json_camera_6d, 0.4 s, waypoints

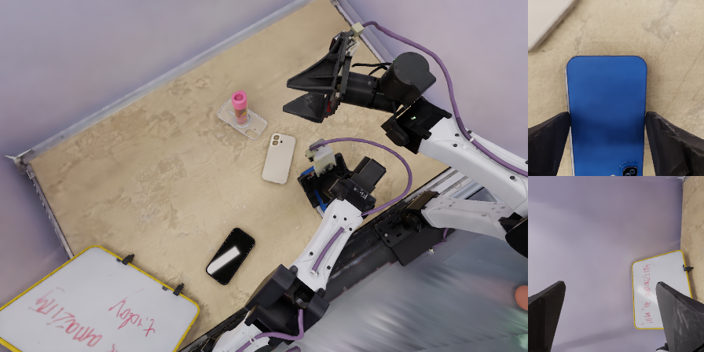R 52 -153 531, -98 -22 5, 0 20 98, 90. L 160 22 809, -27 -31 91, 85 -53 7, 71. Camera 837, 0 -20 -98
{"right": {"position": [0.052, -0.153, 0.531], "rotation": [0.220, -0.955, 0.199, 0.001, 0.204, 0.979], "gripper": 0.090}, "left": {"position": [0.160, 0.022, 0.809], "rotation": [-0.460, -0.790, -0.405, 0.846, -0.529, 0.071], "gripper": 0.071}}

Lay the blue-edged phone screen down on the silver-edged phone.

{"right": {"position": [0.052, -0.153, 0.531], "rotation": [0.221, -0.955, 0.198, 0.001, 0.203, 0.979], "gripper": 0.090}, "left": {"position": [0.155, 0.029, 0.814], "rotation": [-0.449, -0.798, -0.402, 0.842, -0.528, 0.107], "gripper": 0.058}}
